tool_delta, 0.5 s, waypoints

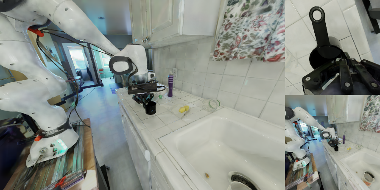R -5 285 499, 8 99 13, -100 8 2, 5. Camera 585, -3 38 92, 100 7 0

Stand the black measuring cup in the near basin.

R502489478496499499496
